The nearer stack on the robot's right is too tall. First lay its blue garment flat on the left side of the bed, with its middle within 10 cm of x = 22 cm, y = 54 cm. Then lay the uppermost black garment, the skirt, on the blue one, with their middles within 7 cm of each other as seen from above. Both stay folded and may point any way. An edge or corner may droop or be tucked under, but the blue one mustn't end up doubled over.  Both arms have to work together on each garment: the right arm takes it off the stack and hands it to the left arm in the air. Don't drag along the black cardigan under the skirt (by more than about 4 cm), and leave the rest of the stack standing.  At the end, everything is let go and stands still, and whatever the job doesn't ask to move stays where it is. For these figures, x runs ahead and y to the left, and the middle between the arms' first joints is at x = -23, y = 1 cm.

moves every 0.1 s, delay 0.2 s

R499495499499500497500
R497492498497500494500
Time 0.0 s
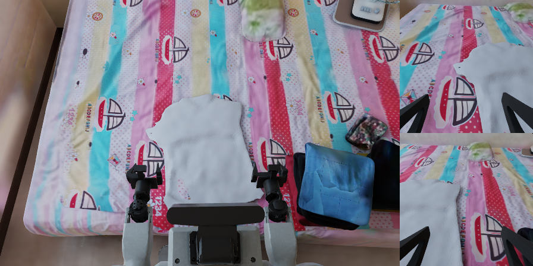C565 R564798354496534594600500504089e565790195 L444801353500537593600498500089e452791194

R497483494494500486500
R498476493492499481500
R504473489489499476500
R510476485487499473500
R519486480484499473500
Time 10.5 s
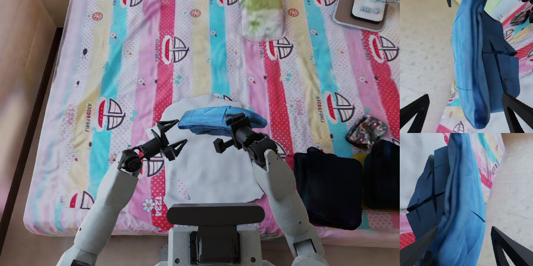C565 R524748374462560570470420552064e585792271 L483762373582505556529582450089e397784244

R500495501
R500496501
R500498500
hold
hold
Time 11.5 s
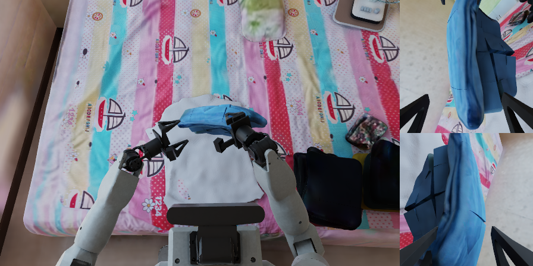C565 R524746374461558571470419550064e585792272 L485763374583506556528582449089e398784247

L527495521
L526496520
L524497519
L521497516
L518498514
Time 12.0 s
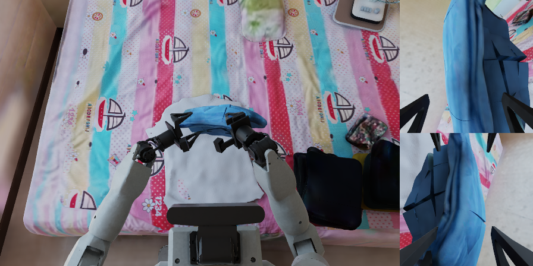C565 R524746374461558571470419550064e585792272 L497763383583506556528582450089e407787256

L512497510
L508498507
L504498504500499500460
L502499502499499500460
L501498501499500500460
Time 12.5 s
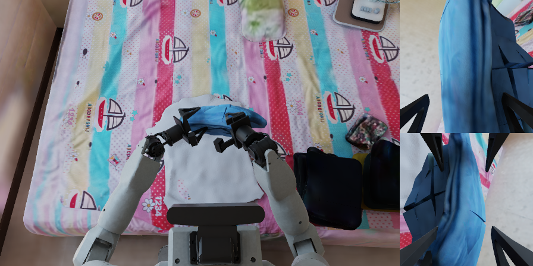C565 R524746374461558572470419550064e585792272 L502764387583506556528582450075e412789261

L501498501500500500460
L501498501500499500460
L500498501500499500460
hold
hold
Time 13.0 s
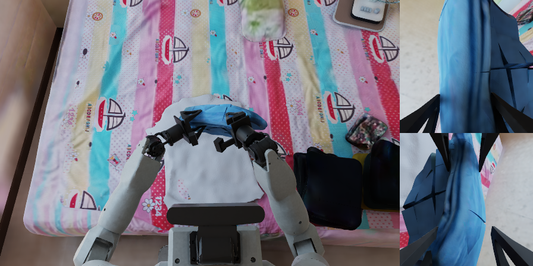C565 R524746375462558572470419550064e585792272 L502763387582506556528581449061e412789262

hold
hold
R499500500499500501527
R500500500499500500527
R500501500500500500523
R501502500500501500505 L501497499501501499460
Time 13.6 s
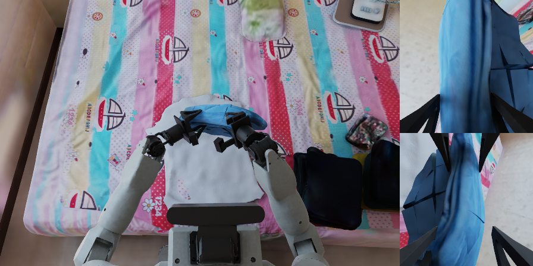C565 R524746375461558572470419550085e585792272 L502765388582508557527581449059e412789262

R501502500 L502496499501501498460
L501497499501501499460
R501502500 L501498499
R502500498 L501498499
R504497497 L501498499
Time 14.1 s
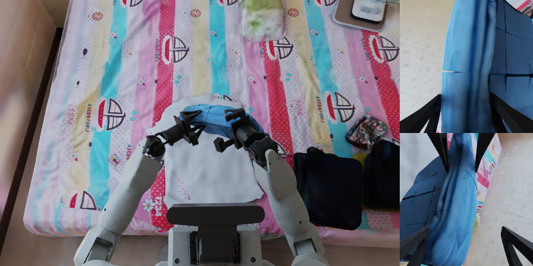C565 R524745375461558572470418549089e586792272 L502765388582508557528581449058e412789262

R509493492 L496499500
R512491487e517496500 L492499501
R520493481498503499500e524495494 L482501503
R528496478497506498500 L473502505
R536502474497511499477 L460504509499495503490
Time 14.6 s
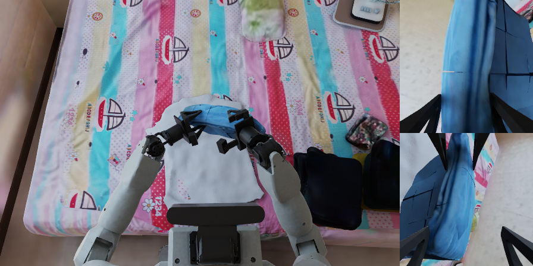C565 R528741370462557573472418550089e589792269 L501763387583506555528582449058e410788261

R539509470496514499477 L452506510498493506490
R544521467493518499488e533497459 L444506511498490509490
R548527468492522500500e537494454 L439505512498488511490
R555532467492525498500 L435506514498484515490
R554535465492525499500 L434508514498482517490
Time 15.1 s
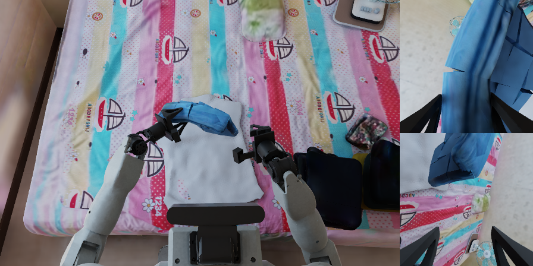C565 R549744358483561577489421560065e599791256 L478765392574515565526583451057e400783258

R547537463491524501500 L434508514497480518490
R547539461491524501500e510494441 L434508514497480519490
R544540461491523501500e503495439 L433507513498482517490
R541542459491521502500e489497437 L431506512498484515490
R536544458492520503500e474500434 L429510511498486512490
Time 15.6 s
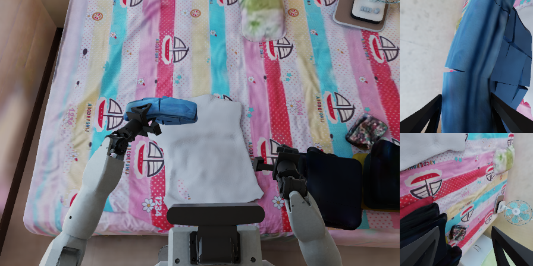C565 R573758344514569571515427567065e605790232 L446768398542537583515587454057e388776254

R531546457492519504500e460501432 L428513509499489510490
R528547456492518504500e451500432 L427514507499493506490
R528547455492518504500e447497435 L427517504499496504490
R526547455492517505500e445494441 L429519501499497503490
R524545457493516505500e445491449 L431520499500497502490
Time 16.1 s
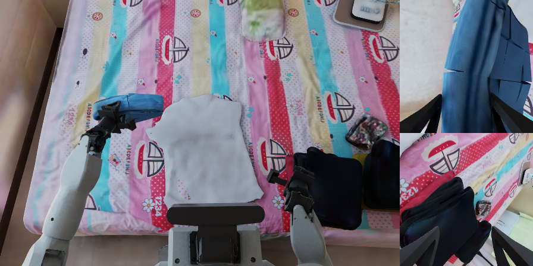C565 R589775328530575559536434566065e594789207 L413773402526542587511588454057e378768249

R521541462493514504500 L439523492
R518537466494513504500 L444524487
R515528474495510503500e456495481 L455528478
R513522479496508502500e456498489 L462532471
R506517485498506503500e463499494 L475534465
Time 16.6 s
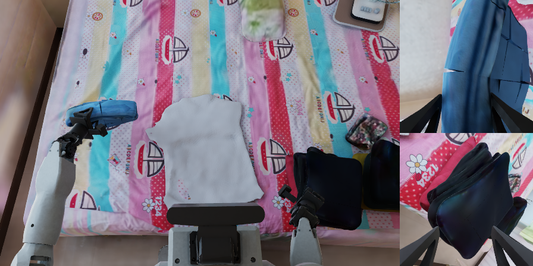C565 R601792312538582543553442562065e574786188 L387782398524541588510589455057e373763241

R501510491499503502500 L486526474
R502506494499502501500 L490525473
R503504496 L493513482
R501503498 L490518474
R499502498 L492531464
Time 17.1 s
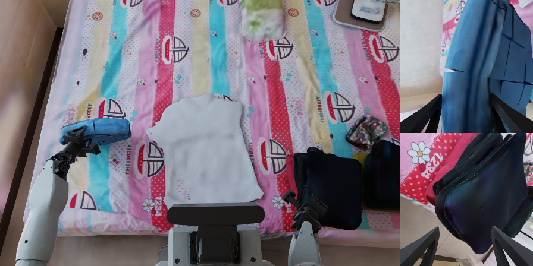C565 R603796309539583540559444559065e565785186 L380794384524542587511588454057e372761227

R500502499 L493534457
L496544452497499501490
Re495501501 L499544453497500501490
Re495501501 L498543454497500501490
L497537457
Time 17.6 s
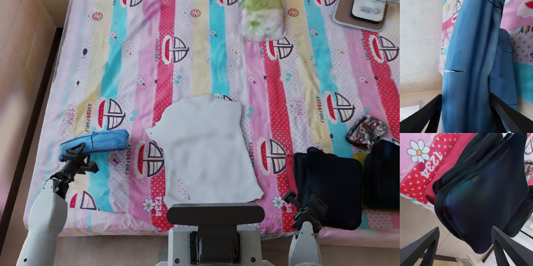C565 R603796308539583540559445559065e564785186 L379808366524542588510589455057e374760213

L496535459
L496534461
L496534462
L496532464
L496532464
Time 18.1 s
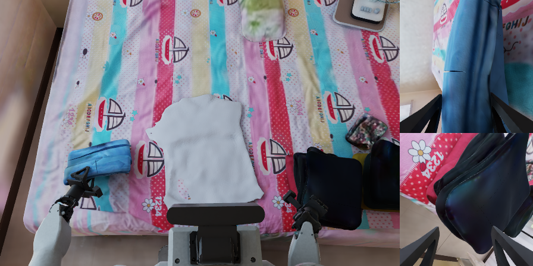C565 R603797308538584539559445559065e563785185 L381824348525542587510589455057e379760200

L497532466
L497532466497499501490e515504482
L496530470496499501490e515505484
L495529473496498502490
L493524479496498502490
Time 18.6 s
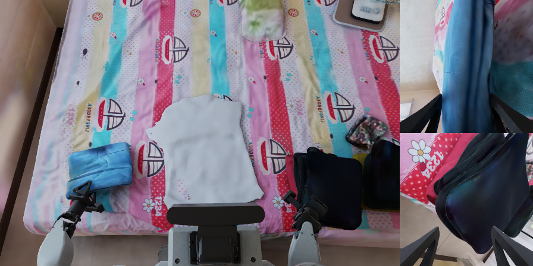C565 R603797308538583539559445559065e563785185 L382832336526538589512590458056e384760193

L493514486498498502490
L492507492
L493506494
L493505495499499502527e506504497
L493505496498499502527e506504497
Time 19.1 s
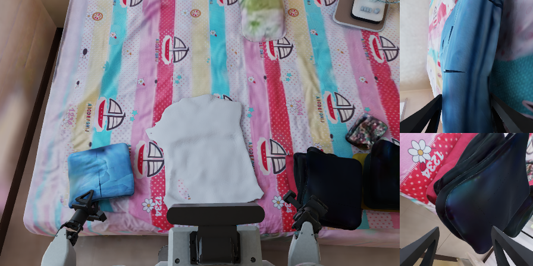C565 R603797308538584539559445559065e563785185 L383838330526541588511589456056e387762189

L493506496498498501523
L496506496498499501505
L496505497
L497503498
L498503499
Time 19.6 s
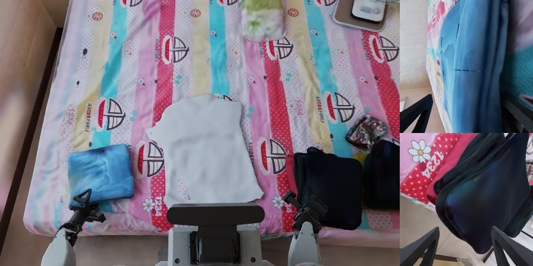C565 R603797308538584539559445559065e563785185 L381839329524542588511589455081e388762189

L498502499
hold
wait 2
R500502500 L500498500
R501504500 L500497500
R502511499 L498493496
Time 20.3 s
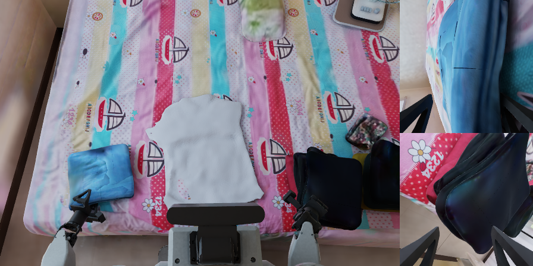C565 R603797308539583540559445559065e563785185 L381839329524542587510588454081e388762188

R503515498 L497489492
R504521496 L496485484e509495482
R504522497 L496484478e513494476
R503521497 L499476477501500499509
R503519497 L504473477499501499509
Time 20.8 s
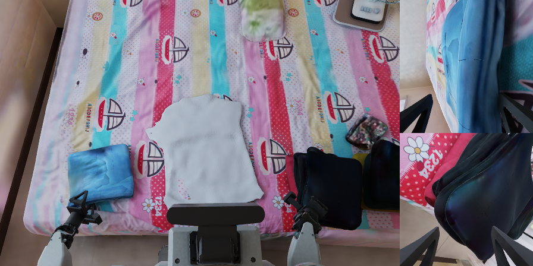C565 R605804308539583540559444558065e562784184 L377832325522542588510589455081e390759183

R502515498e504497496 L508460486499501499506e517493475
R501512498e506498496 L509449495e523500478
R501509499 L513446502
R501508499 L516450503
R500506499 L510468501e519509493
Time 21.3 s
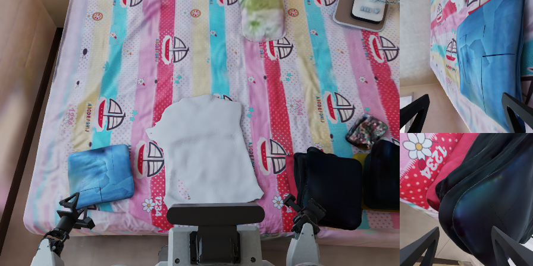C565 R607811308539583540559445559065e561783182 L380811320523542588511589455089e397757174

R499504499 L504478501e527520497
R499502499 L503489501
L505496501
L502498501
L501498500
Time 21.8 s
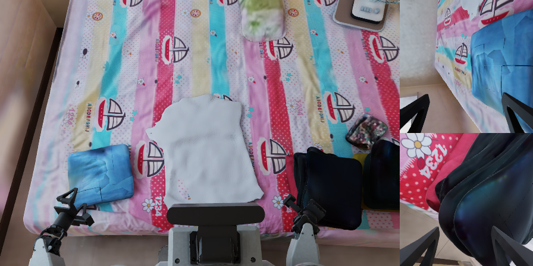C565 R607812308539583540559445559065e561783182 L382803320523543588512588454089e403760171

hold
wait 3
R500501500
R501503499
R501504499
R501505498
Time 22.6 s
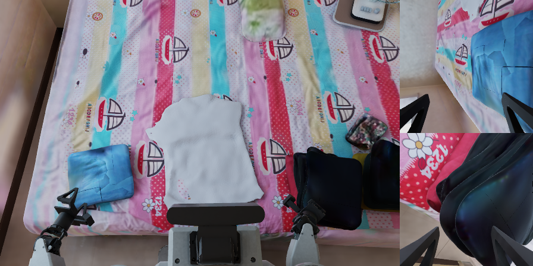C565 R607813308539583540559445559065e561783182 L382802320523542588511588454089e403760171

R501503499499500500460
R501501499499499500460
R501500500500499500460
R499502499499500501469
R499503498499500501484
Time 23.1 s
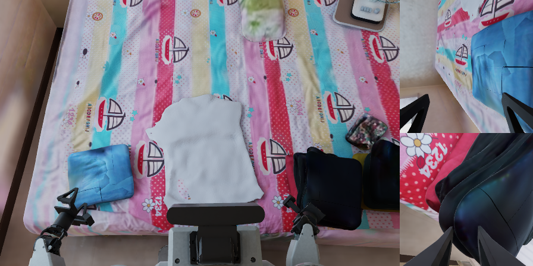C565 R607813308539583540558444558016e562782181 L382802320523542587511588454089e403760171

R500502499499500500493
R499500500500500500493
R499500500500500500493
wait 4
R500499500
hold
R500498500 Le524521505
R500496500 Le532528507
R500494500 L500499502e534529508
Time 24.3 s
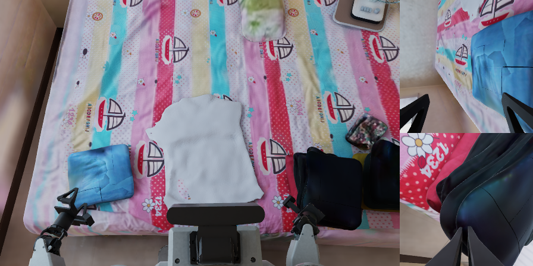C565 R607814307539583540559445559007e562782181 L382803320525544586509588453089e405761171

R500491501 L503501502
R500487503
R500484504 Le524520509
R500478507 Le528523510
R500474509 L501499502
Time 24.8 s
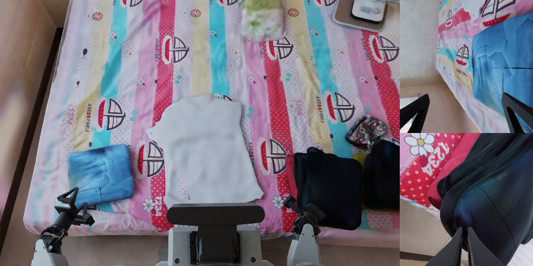C565 R607810307539584538559446560007e564783182 L382803320524544586509588453089e412768173

R500468514 L508500501
R500465516503498498494 L507498501499501499500e515511506
R499460522505496497494e508513524 L515493504500501496500e518514508
R498458523506495497494e507514527 L523490507501501494500
R497456528507494497500 L535484512501502491500
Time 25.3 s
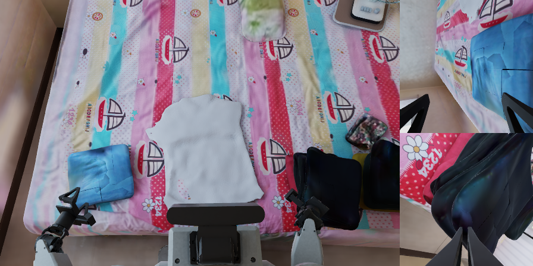C565 R605796312538583540557445561000e569787190 L385801321525543587512588454089e418772176

R497455529507493496500 L540482513500503490500
R498452533508491494500 L546479516501503489500e521517513
R496451535509490493500 L551477517501504488500e525520515
R494453536510489493500 L553475519502503486500
R492455537511487494500e522507538 L553474519501503487500
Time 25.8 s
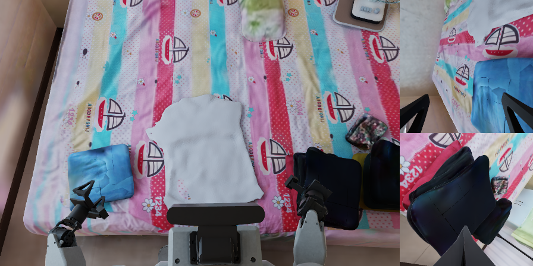C565 R603776325537576553545435561000e577793205 L406793328537536586527584453089e423777179

R487458537511486494500 L550476518501503488500
R484460537511486494500 L550476519502503488500
R478465535510485495500 L549479519502503489500
R476467534510485495500 L549480519502503490500
R471473532509484496500 L547482519501503491500
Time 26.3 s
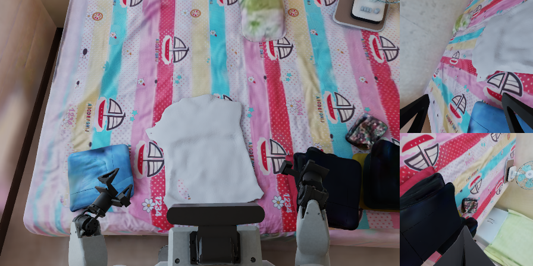C565 R594758342527564572525423559000e586795222 L433784337548525584543577452089e431783186

R468476531509484496500 L546484520501503491500
R463481528507484497500e516498526 L545486520502502492500
R459484526506484498500e515497527 L545487520502502492500
R456487526506483498500 L545487521502502492500e523513523
R453490525505483498500 L544487522502502492500e522512524
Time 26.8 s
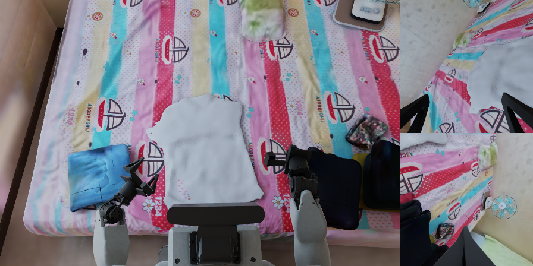C565 R574749355506555583505416555000e591795235 L457778345555517582553569450089e440790194

R451493523504483499500 L543488521502502493500
R450491523505483500500 L543488522502502493500
R453491523505484500500 L545486522502502492500
R455492522504485500500 L545486522502502492500
R460492520504487500500 L541486521502501492500e516508525
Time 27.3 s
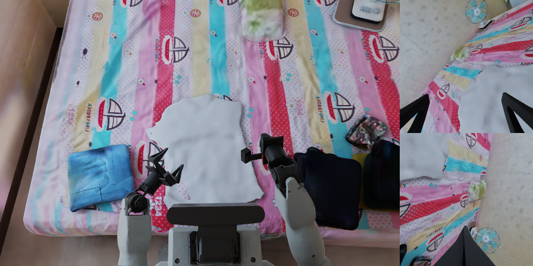C565 R548748365480551584487414549000e592795248 L480775353560508580560562449089e449794203

R463492518504488500500 L539487520502502493500e510507525
R469492515504489500500e500496523 L530490516502503496500
R473493514503491501500e500496521 L522490516501501496500
R480493512503493500500 L517490512501501497500e504504516
R483494511503494500500 L515490508502502497500e497503514
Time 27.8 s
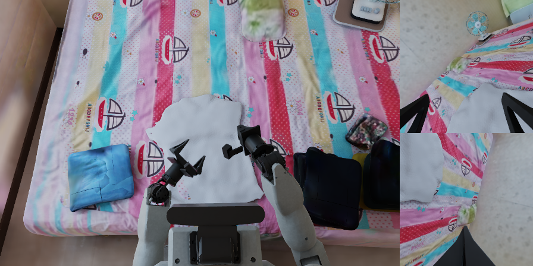C565 R530747371463549579477413543000e590794259 L496773361561501579566555449089e454797211

R488494508503496501500 L505492506
R491495506502497501500 L498494506
R496496503 L500493504
R498496502 L501492504e500501507
R499495502 L501494503e499501505
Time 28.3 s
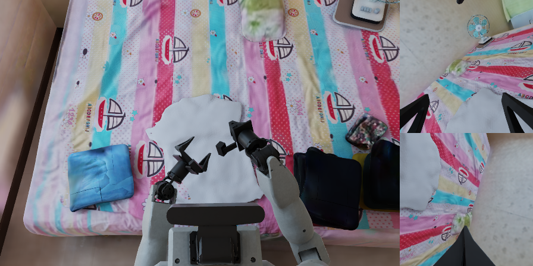C565 R525747374458548577473412540000e589793263 L500772362562499579567554448089e454797214

R499496502 L501497502
R499496502
R500497501
R500498501
hold
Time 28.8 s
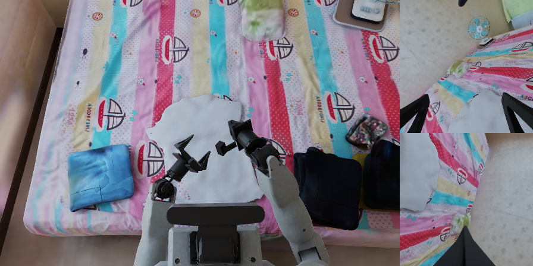C565 R524746374458547577474412539000e589793264 L500770363562498579567554449089e454797215

R504500498500502500540
R509502495499504500540
R520506489496509500540
R527510483494512500536
R537514476492516500523
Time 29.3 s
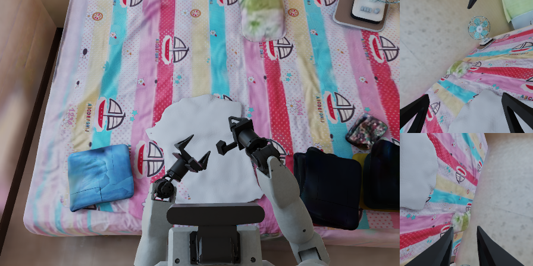C565 R528745374462547579477412541043e590794261 L500770363562498579567554449089e454798215

R544516471491518499511
R551518466490522499500
R555520464489524500500
R555521463489524500500e517497464
R553522462489523500500e519495465
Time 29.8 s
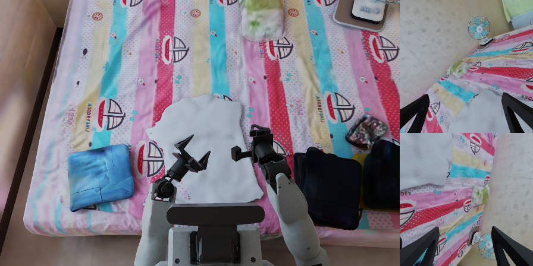C565 R551751361491559581495419558066e593794249 L500770363562498579567554449089e454798215

R549523462490521500500
R545526462490520501500
R537531461491518502500
R532533461492516503500
R527536460492514503500
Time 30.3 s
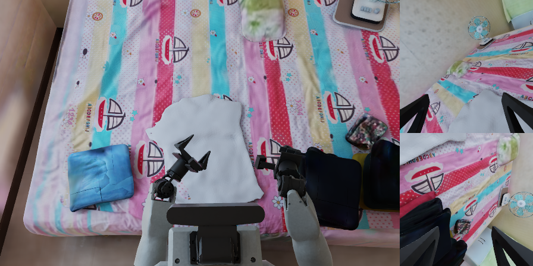C565 R577761345519570569519428567066e597793230 L500770363562498579567554449089e454798215

R525538460493514503500
R524538461494513503500e464495442
R524538460494514503500e455494444
R524540458494515504500e452491447
R523541457493514504500
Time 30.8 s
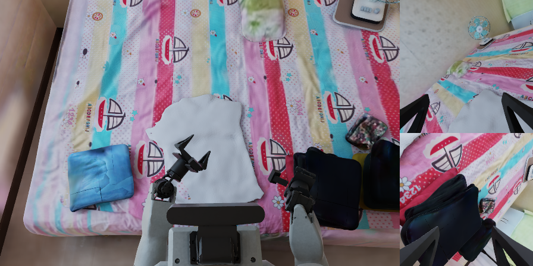C565 R591776328531576557538435566066e589790206 L500770363562498579567554449089e454798215

R521537462494513504500
R519533466495511503500e460489470
R516526472496509502500e460493479
R511524475496509503500e465494484
R507517483497506503500
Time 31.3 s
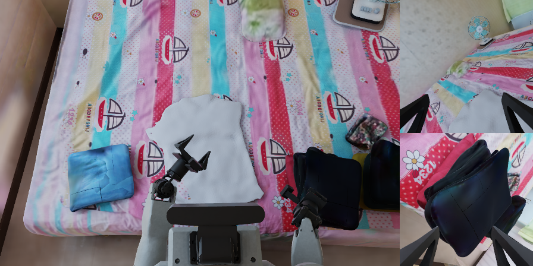C565 R602791312538581544554442561066e573786188 L500770363562498579567554449089e454798215

R506510488498503501500
R504504494
R501502496
hold
Re496500500
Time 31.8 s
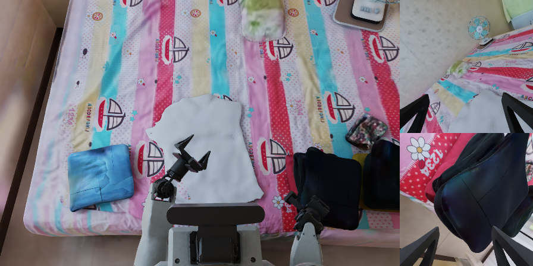C565 R604796308538583540558445560066e565784185 L500770363562498579567554449089e454798215

Re496500500
hold
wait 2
R500503500
R500505500
R499510501
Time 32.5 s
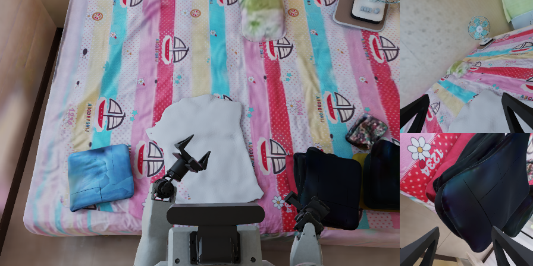C565 R604797307538583540559445559066e564784184 L500770363562498579567554449089e454798215

R498515501
R497519501
R498521501
R498521501
R497520500
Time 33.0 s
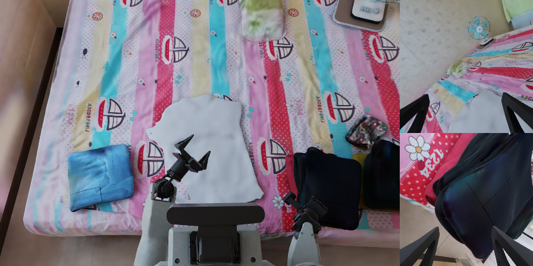C565 R604803308539583540558444559066e562784184 L500770363562498579567554449089e454798215

R498517500
R499515500
R500512500
R499510499
R499508499e503498497
